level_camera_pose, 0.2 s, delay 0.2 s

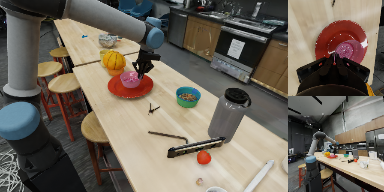R -19 460 781, -23 97 -7, -92 -24 -32, 3. Camera 522, 0 61 79, 100 0 0
R495615445477597493408476468003

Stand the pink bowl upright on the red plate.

R495619445477597492408476469000
